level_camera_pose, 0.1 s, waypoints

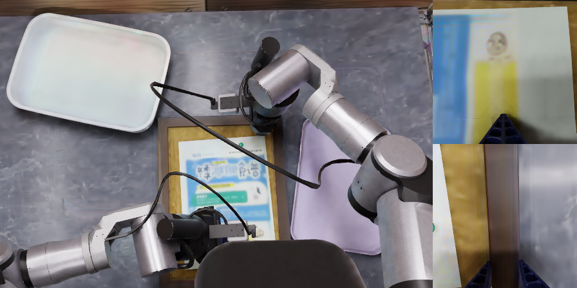R 92 1094 333, -18 98 -1, -4 0 100, 25. L 26 1095 54, 54 84 4, 8 0 -100, 0. Camera 1123, 0 97 24, 100 0 0
R523774333482598499496500600025 L507774263554584504508500400000

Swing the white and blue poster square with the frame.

R523774333482598500497499600000 L505774264553584504507500400000
